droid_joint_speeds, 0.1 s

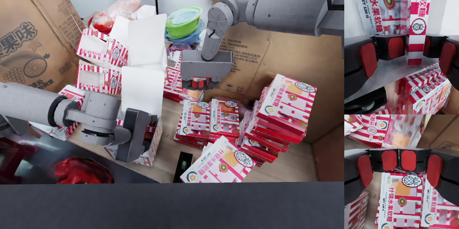R joints 5 104 133 30 -61 55 46, 720 -122 206, 40 -3 -92, -8 -100 0, 1. L joints 5 84 14 -105 130 -76 -2, 526 107 93, 50 -15 -86, 81 -27 52, 3. Torso joints 581. Base. Head 0 54. Camera 137 0 801, 58 1 -82, -1 -100 -1

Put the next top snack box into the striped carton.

[0.00, 0.00, 0.00, 0.00, 0.00, 0.00, 0.00, 1.00, -0.06, 0.04, -0.13, 0.33, -0.48, 0.06, 0.24, 0.60, 0.000, 0.000, 0.000, 0.00, 0.00, 0.00]
